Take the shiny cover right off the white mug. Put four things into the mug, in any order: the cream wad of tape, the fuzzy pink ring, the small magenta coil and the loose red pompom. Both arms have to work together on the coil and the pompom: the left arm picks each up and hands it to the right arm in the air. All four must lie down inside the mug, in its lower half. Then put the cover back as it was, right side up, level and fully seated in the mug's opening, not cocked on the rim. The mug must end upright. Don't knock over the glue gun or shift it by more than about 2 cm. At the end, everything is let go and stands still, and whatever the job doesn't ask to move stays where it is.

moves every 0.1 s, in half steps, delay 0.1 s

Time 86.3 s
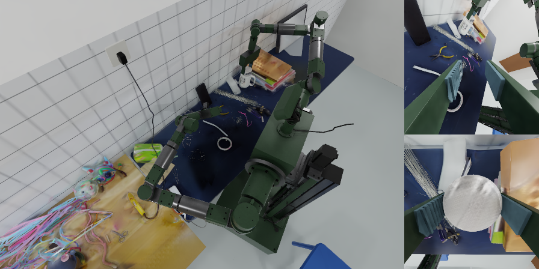C558 R578756542499600500573500568070e661674536 L522727434563550560574439473036e443712317

R500504500510500508490
R500506500511500510490
R502504499507500508490
R502502499505500504490
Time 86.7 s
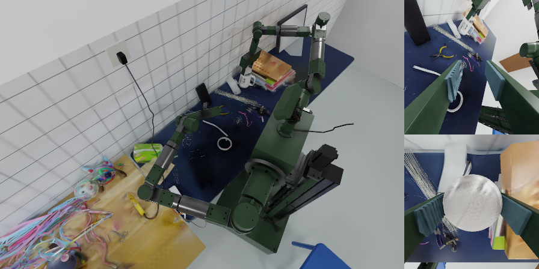C558 R578757542494600507573500569070e664675535 L522727434563550560574439473036e443712317

R502504499505500504490
R502506499505500504490
R502504499505500504490
hold
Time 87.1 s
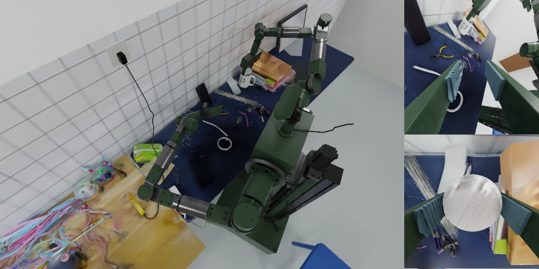C558 R578758542491599511572499569070e667676535 L522727434563550560574439473036e443712317

hold
hold
hold
R500500500500502500517
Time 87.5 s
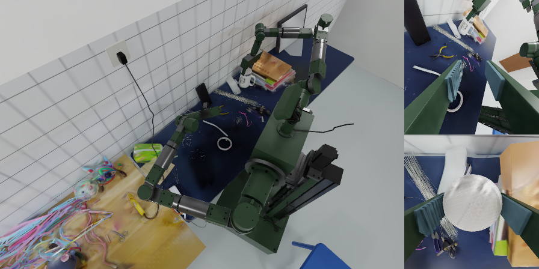C558 R578758542491599511572499569070e668677535 L522727434563550560574439473036e443712317

R500500500500502500517
R500500500500500500512
hold
hold
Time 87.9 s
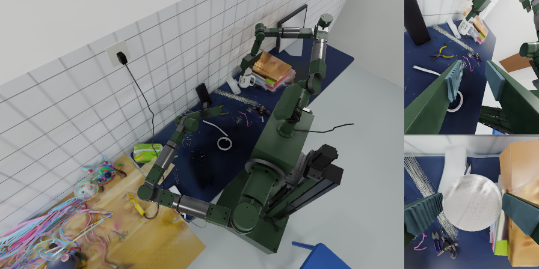C558 R578758542491599511573499568086e668676534 L522727434563550560574439473036e443712317

hold
R501476497
R502452496
R506454494
R510466489
R506482491
